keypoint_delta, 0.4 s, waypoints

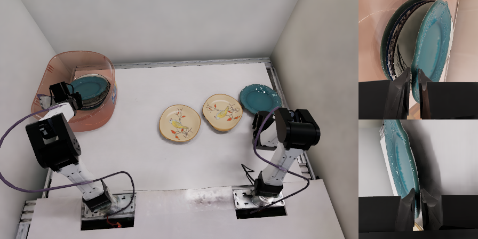R 407 911 541, 49 46 74, -11 88 -47, 7. L -475 839 576, -40 69 60, -5 -68 74, 9. Camera 940, 0 87 49, 100 0 0

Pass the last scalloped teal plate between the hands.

R503497500501507495503495501 L505526499507528477506516479
